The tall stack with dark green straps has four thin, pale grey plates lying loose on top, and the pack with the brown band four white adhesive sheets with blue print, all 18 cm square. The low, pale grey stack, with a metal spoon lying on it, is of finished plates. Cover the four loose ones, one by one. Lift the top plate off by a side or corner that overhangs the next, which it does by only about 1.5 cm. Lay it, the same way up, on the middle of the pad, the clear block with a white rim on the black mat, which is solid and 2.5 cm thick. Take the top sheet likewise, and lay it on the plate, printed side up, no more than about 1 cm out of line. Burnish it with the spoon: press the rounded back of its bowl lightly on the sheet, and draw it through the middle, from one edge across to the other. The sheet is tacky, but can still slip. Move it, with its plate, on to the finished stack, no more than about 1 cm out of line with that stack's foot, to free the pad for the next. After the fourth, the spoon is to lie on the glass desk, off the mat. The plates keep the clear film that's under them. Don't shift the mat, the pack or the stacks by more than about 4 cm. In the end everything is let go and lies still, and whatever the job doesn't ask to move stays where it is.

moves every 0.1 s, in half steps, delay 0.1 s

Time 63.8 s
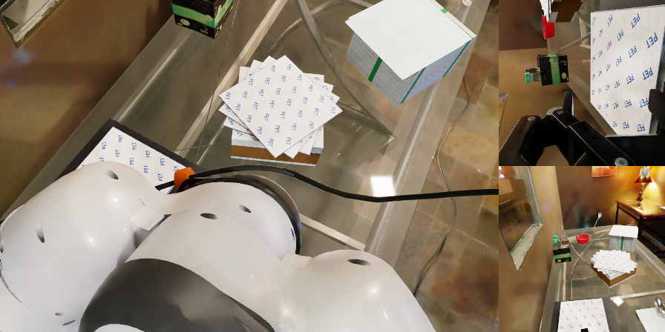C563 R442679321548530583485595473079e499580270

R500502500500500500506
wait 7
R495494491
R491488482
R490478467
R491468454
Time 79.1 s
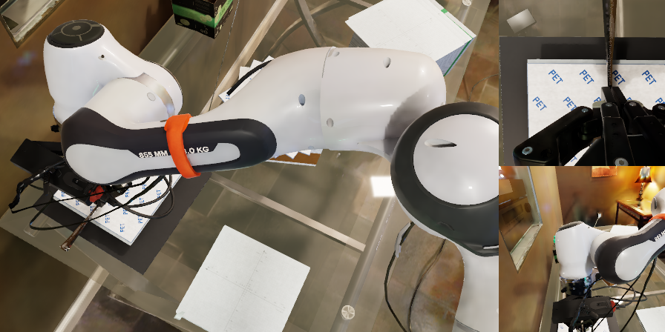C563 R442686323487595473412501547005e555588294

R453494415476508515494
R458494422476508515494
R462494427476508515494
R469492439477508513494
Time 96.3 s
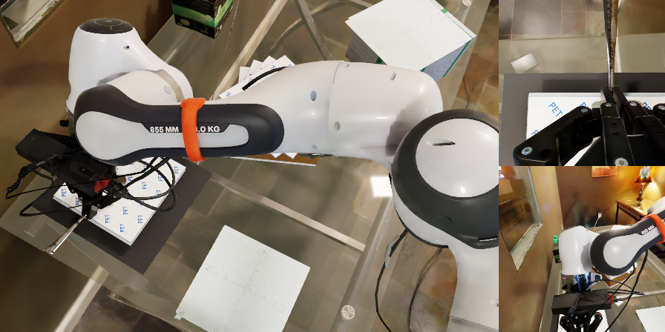C563 R438685316477587456412501547006e558595296

R483498472511506496494
R486500480512508498494
R490502485512508498494
R492502484512508498494
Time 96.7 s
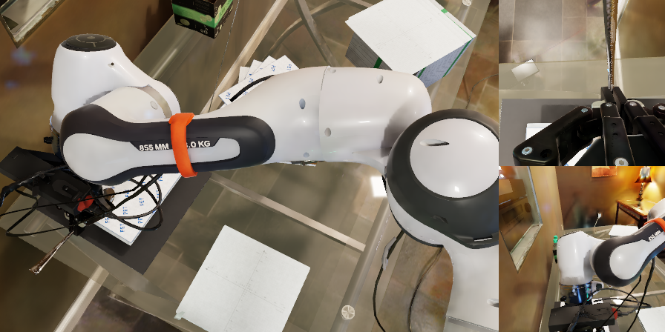C563 R434685311477587456412501548006e557595296

R496502489511506496494
R496504489511506496494
R497504491511506496494
R494504489511506496494
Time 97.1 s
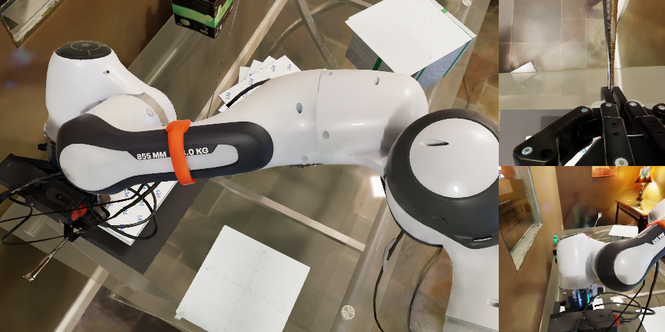C563 R433685308477587456412501548006e556595296

R497504492511506496494
R497504491511506496494
R497504491511506496494
R499504496511506496494
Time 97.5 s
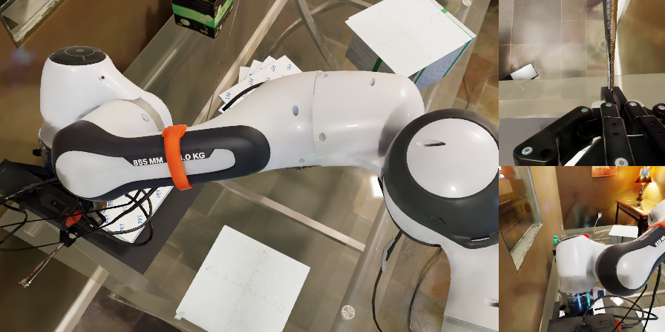C563 R432685306477587456412501548006e556595296

R501504502512506498494
R503504509512506498494
R505504513512506498494
R505504513512506498494
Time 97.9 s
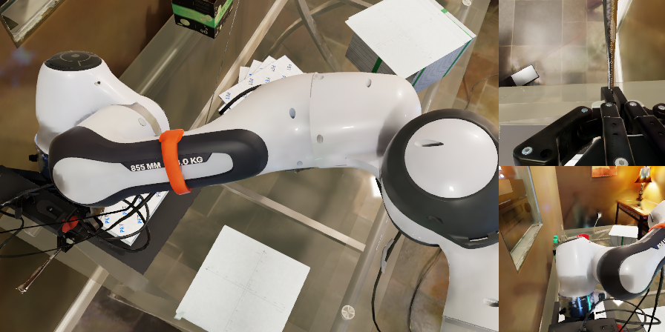C563 R431686304477586455412501547006e556595296

R505504513512506498494
R507504512510506498494
R509502512508504497494
R500500500500500500494
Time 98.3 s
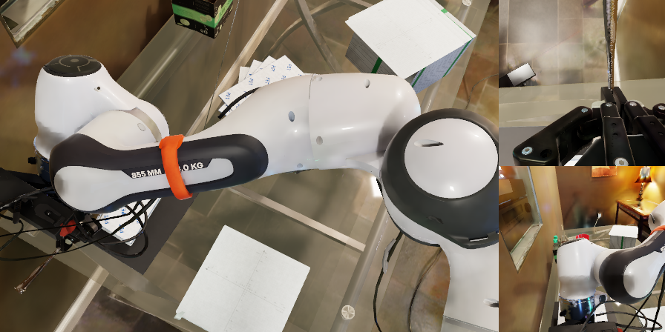C563 R430686305476588458413500549006e556595296

R500500500500500500494
hold
hold
hold
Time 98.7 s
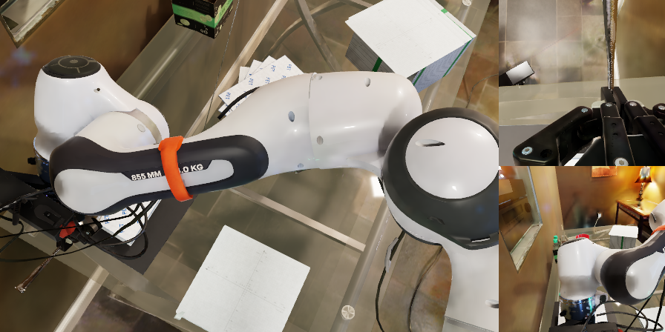C563 R431686305476588459413499550006e556594296

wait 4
R499498498
R499496498
R499494498
R502482499
R504470500
R524454506
R543440512500502500494
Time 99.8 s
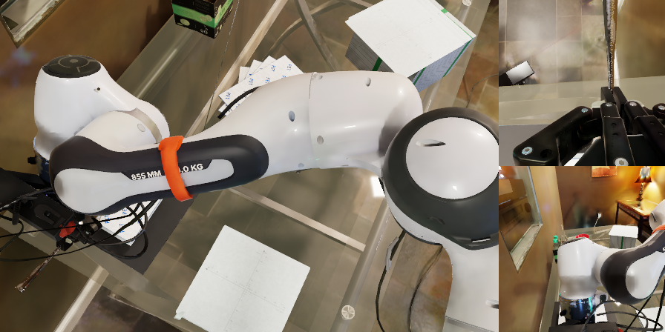C563 R431685306476588460413499550006e557593295

R584438520503504497494
R620440526505506492494
R652456529508510488494
R666470532512512487494
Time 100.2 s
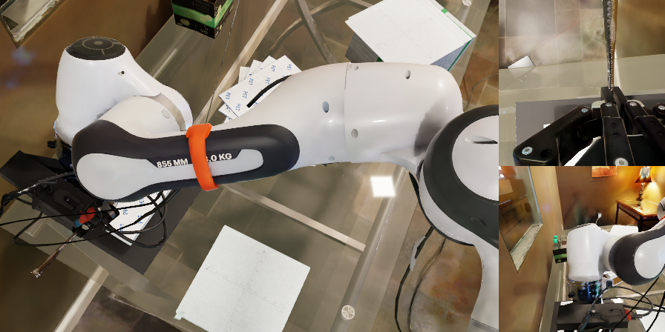C563 R444680312475590463416499554006e567587292

R670488533515514484494
R664502535519514482494
R654512541522516483494
R645518545524516485494
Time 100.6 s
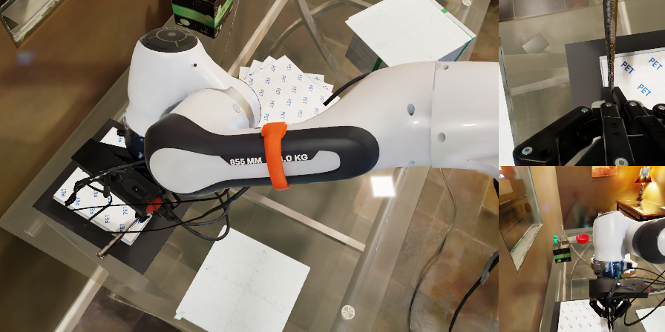C563 R467681318479593470420502560006e581581286

R635526548523514487494
R628534551521514488494
R607538546517510489494
R586540541514506493494
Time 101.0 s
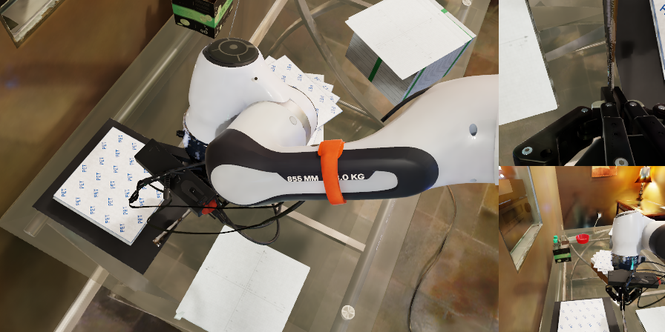C563 R489688325484596479426502567006e591576279

R554540531511502496494
R532540524508500499494
R511528517506496500494
R496518512505496502494
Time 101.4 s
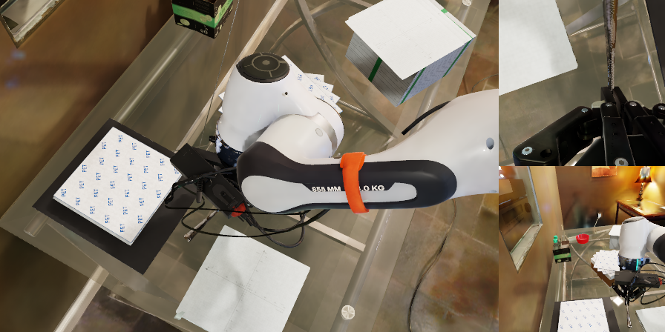C563 R501696329486598483429502570006e595577277

R485506510505494502494
R478500510505494502494
R477496508505494502494
R477496508505494502494
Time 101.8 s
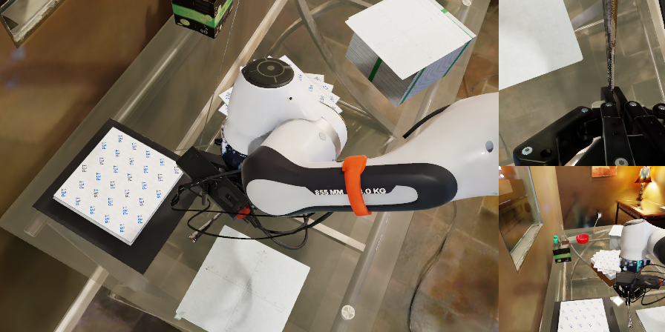C563 R503698329487598483429502571006e595577277

R477496508505494502494
R477496508505494502494
R481496507503496503494
R488496507
R494498507
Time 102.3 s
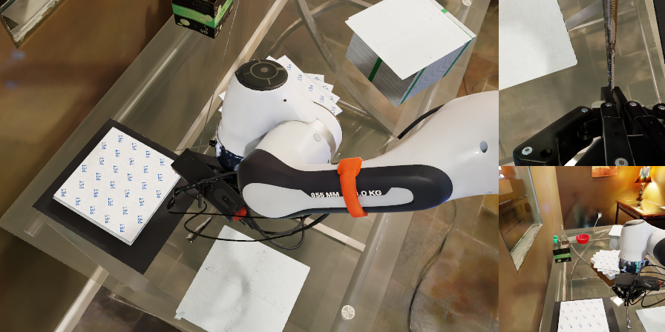C563 R501698330487598485427501569006e594577278

R496498506
R498498505
R497496503
hold
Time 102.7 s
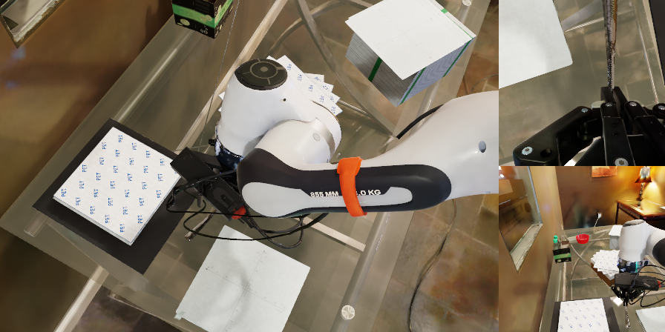C563 R500698330486598485427500569006e594578278

hold
R503498497
R505498496
R505500496
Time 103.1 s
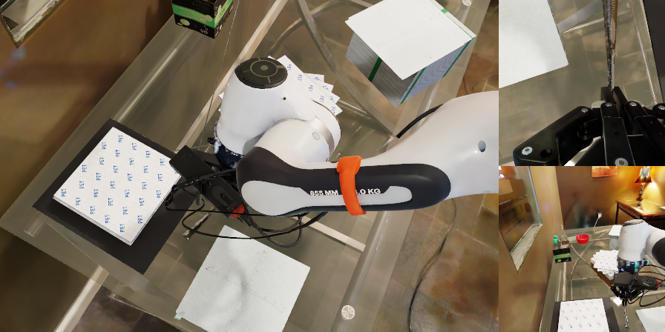C563 R499698331485598486428499569006e594578278

R505500496
R505500496
R505500496
R502500495
R500500496
hold
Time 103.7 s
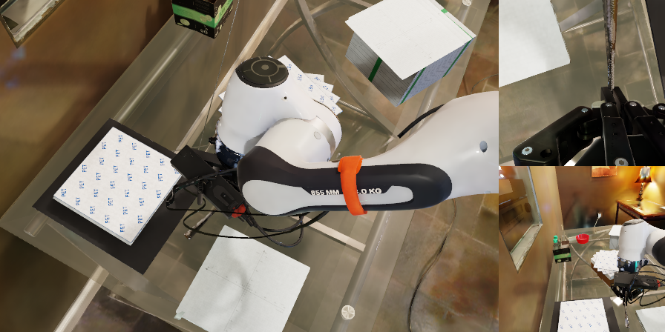C563 R500698331486598485428500569006e594578278

hold
hold
hold
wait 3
R501500502500500500522
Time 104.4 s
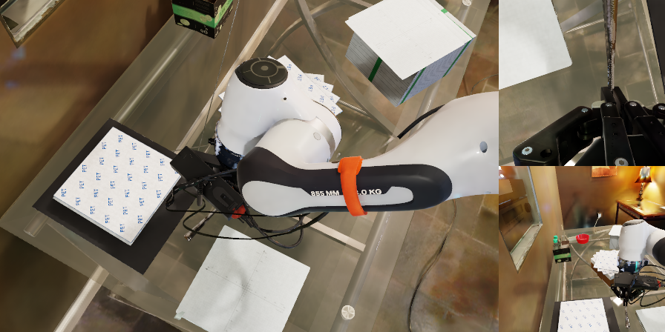C563 R500698330486598485427500569006e595578278

R501500502500500500522
R501500502500500500522
R500500500500500500513
hold
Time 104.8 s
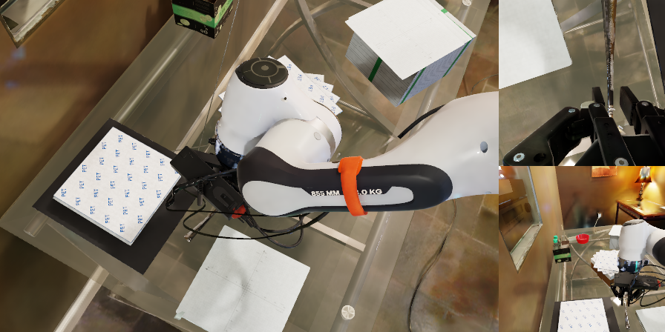C563 R500698330486598485428500569026e595578278

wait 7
R498488501
R498476501
R482454498500492496500
R468438495503486490500
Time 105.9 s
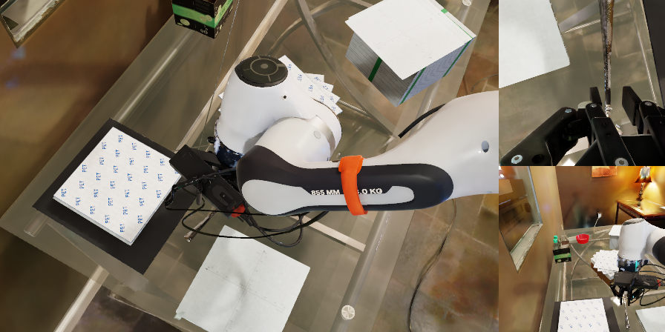C563 R499695331486598486427499568028e594578278

R445434490506472481500
R432440489507460472500
R426452491509450462500
R425458500513446459500
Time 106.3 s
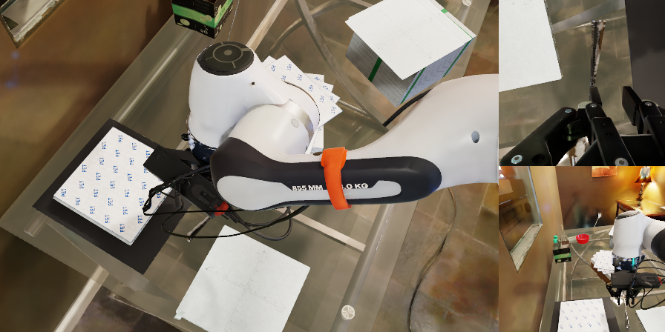C563 R491688328494599486418503558028e589575280

R430464507516442458500
R438466512518442457500
R449472517518440457500
R451476518518440457500
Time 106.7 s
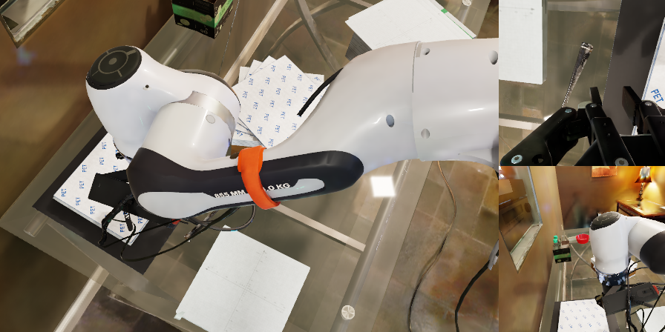C563 R479683325516599494407517533028e570571285

R453478517518440457500
R451478516518440457500
R450478514518440457500
R447478513518440457500
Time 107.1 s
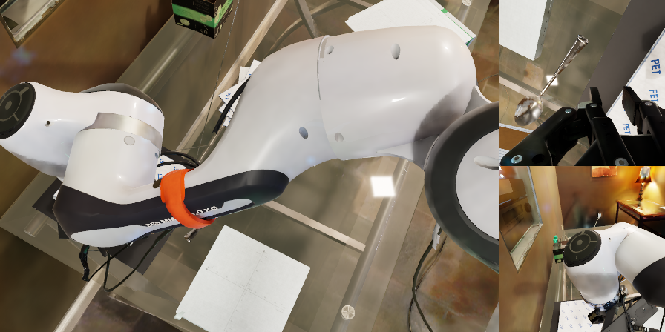C563 R471681323535593509406534506028e553569286

R447478511516440458500
R446478509517440460500
R445478506517440460500
R444480504517440460500
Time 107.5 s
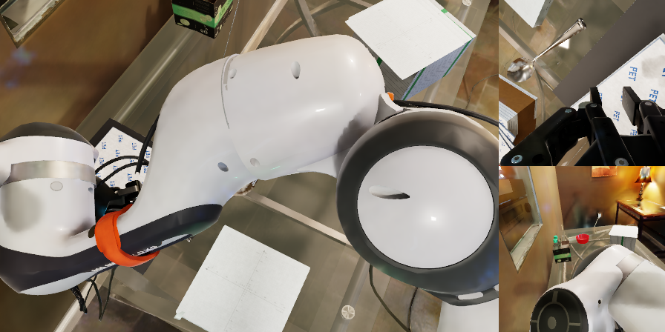C563 R462680321547583531419554479028e536570285

R440482499516440458500
R437484496516440458500
R432490489516440458500
R428494484517442460500
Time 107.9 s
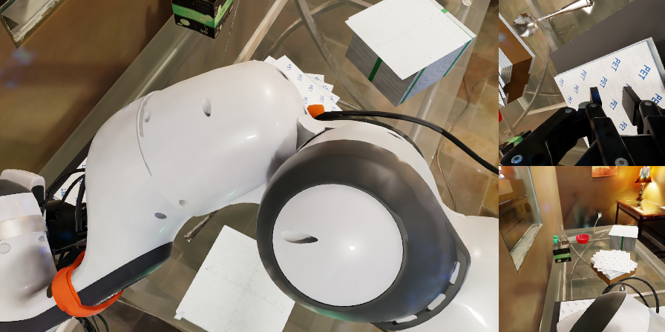C563 R454679319549572549437568463028e524571282

R428502480514448463500
R427508476513452465500
R432518478509462471500
R435524479506468476500
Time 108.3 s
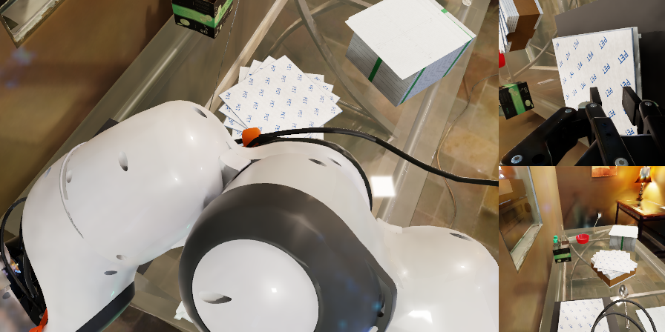C563 R443680314544558568464581454028e512573277

R445532490505480483500
R455536500502490489500
R472532510502496493500
R484526519500498494500
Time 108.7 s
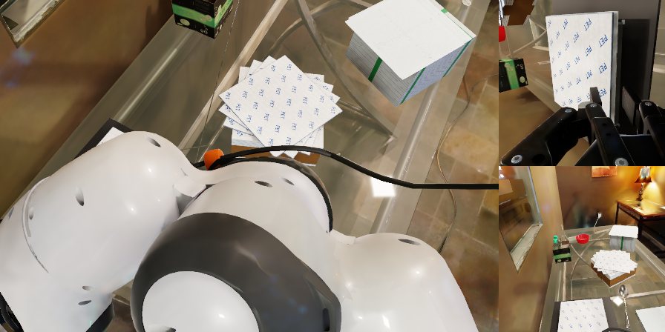C563 R438683311541555573471584453028e506577275

R489516517
R490510512
R488504507
R487504505
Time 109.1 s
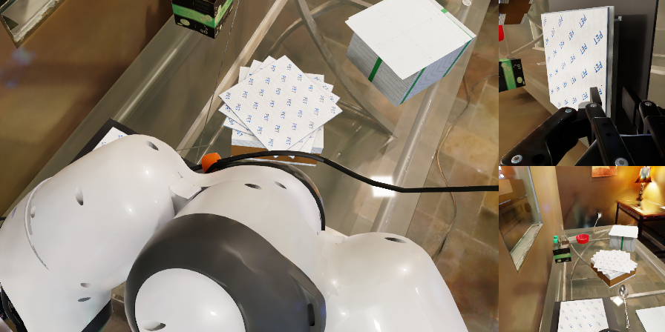C563 R438686313542555572472584453028e505579275

R487502505
R489504504
R489504504
R492504501
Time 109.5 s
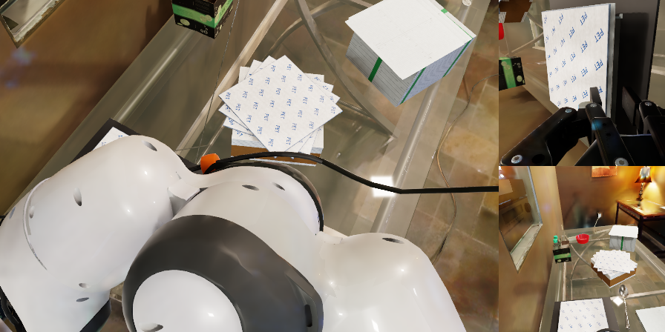C563 R437686313542554573473584453028e505579275

R494502500
hold
hold
hold
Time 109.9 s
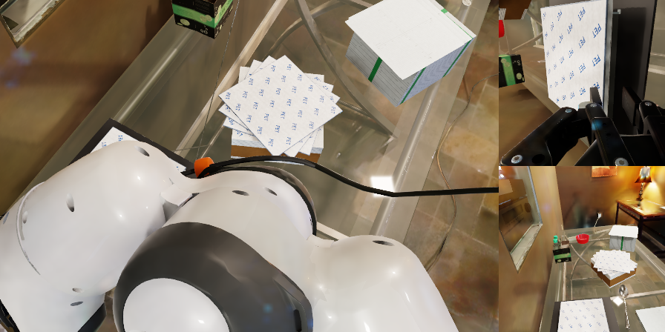C563 R436686313542554573474584453028e504580274

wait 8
R510506511
R517514523503500501500
R523522534
R525530540
R521532535
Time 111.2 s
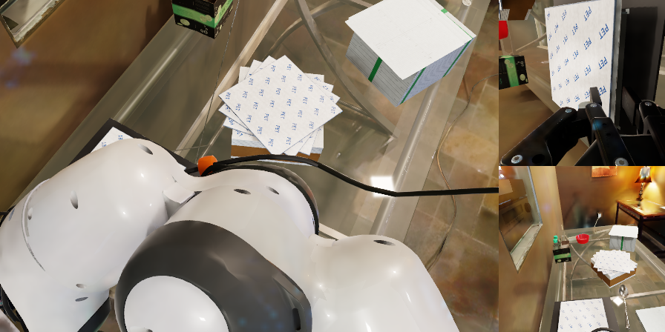C563 R438687317543552574475585455028e504581275

R517532528
R510526515
R505520507
R498514501
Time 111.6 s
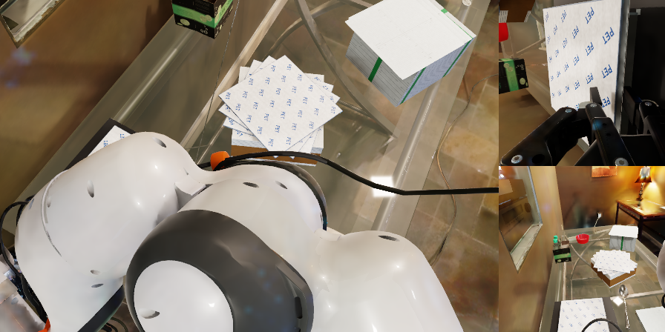C563 R441690322544551574475586455028e506582277

R497512499
R497510497
R497510497
R497510497
R497510497
R499508498499498503484
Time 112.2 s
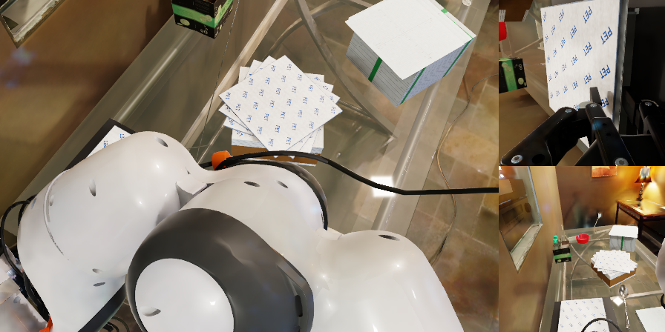C563 R441691322543552574474585455028e506582277

R502506499499500503484
R503502501501500502486
hold
hold
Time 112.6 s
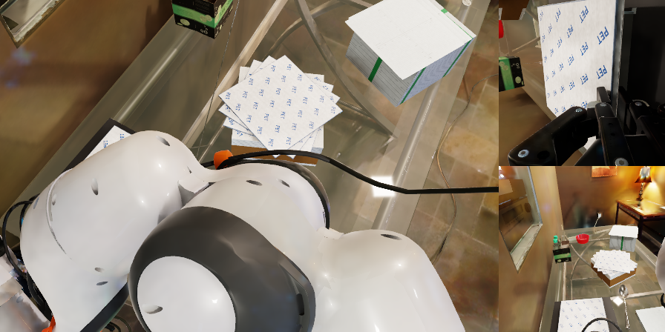C563 R441692322542553574474585454014e506582277

hold
hold
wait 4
R500498500498500501486
R500496500498500501486
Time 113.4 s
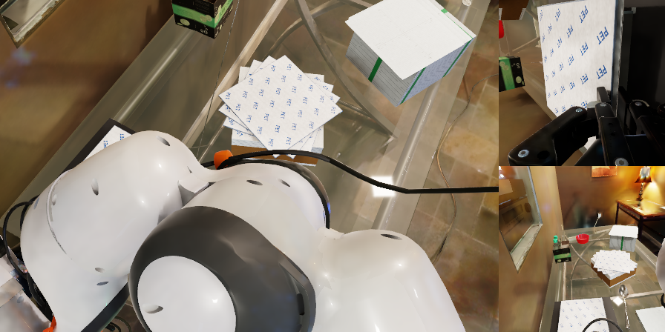C563 R441692322542553574474585454014e506582277

R500494500498500501486
R500494500
R502482499505500496490
R502470499512500491490
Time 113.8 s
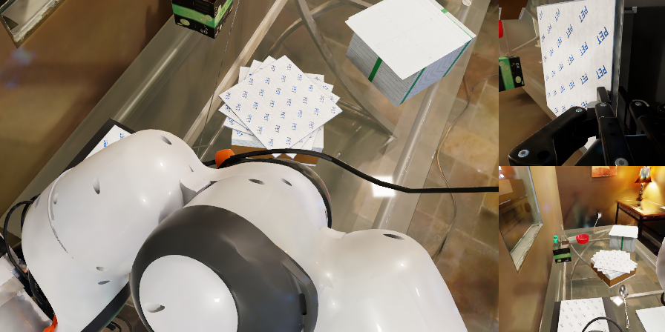C563 R441692322542553574474585454014e506582277

R503458501519500489490
R503446503524502485490
R503438503530502483490
R505426507533502479490
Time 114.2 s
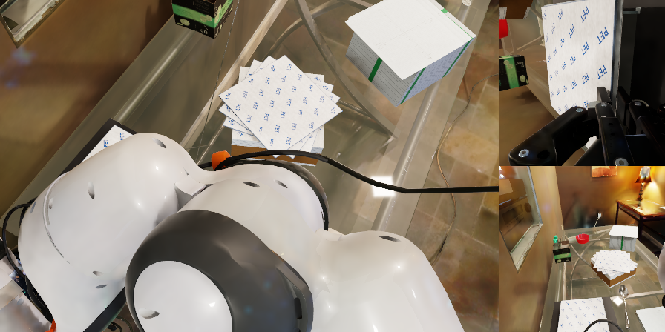C563 R441690322542549576476587457013e505582276

R502424512534502481488
R500430513532502482489
R499434509525502487490
R495436504517502489491
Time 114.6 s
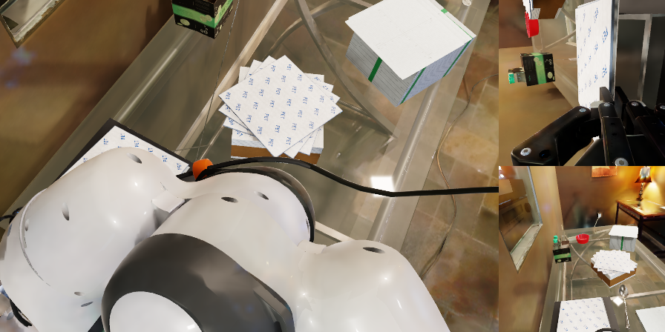C563 R443683324545535582483594469008e502581273

R494436500512502491492
R493434498508502493492
R493446494506502493493
R497456491505502492493
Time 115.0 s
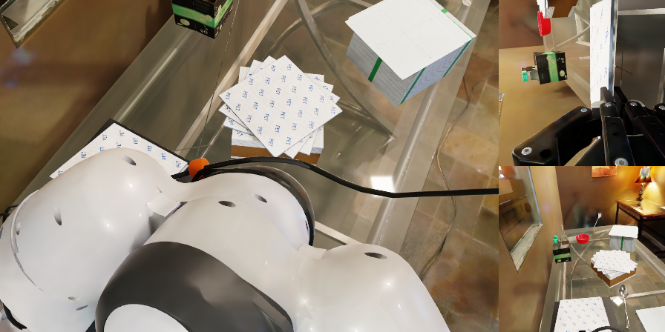C563 R442677325545532583482595473007e502579272

R499466485503502490493
R501472485503502490493
R501472485503502490493
R501472485503502490493
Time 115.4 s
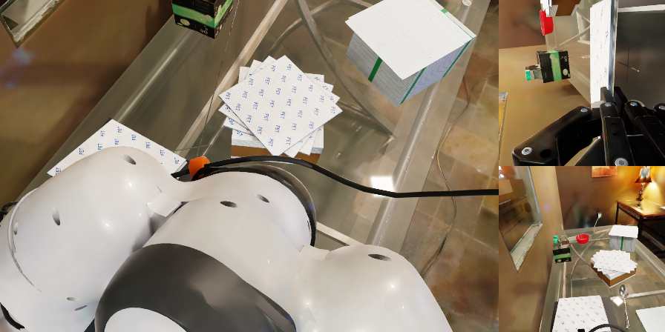C563 R442677325545532583482595473006e502578272

R499474485501502491493
R498482490500502494493
R499490496
R501496502
